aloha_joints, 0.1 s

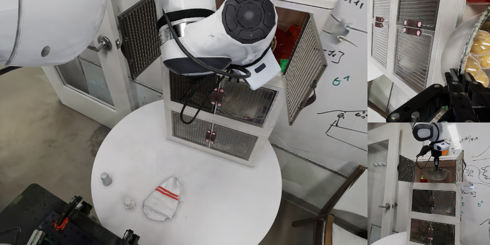R joints -38 4 17 -118 48 149 15, 656 -203 675, 63 17 -75, 71 24 66, 9. Camera 131 -338 1100, 53 29 -80, 49 -87 0
[-0.661, 0.074, 0.295, -2.060, 0.833, 2.604, 0.261, 0.10]

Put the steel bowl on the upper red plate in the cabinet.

[-0.610, 0.265, 0.293, -1.862, 0.721, 2.662, 0.403, 0.00]
